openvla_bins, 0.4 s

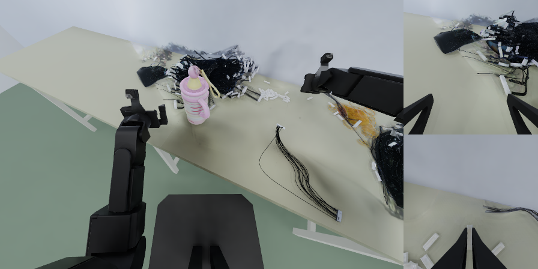R 471 -215 586, 15 -18 97, 98 17 -12, 6. L -196 -105 495, 1 -65 76, 100 -1 -2, 99. Base. Camera 437, 0 -50 -86

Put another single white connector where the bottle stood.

79 109 138 129 141 152 6 128 128 128 128 128 128 252 128 128 128
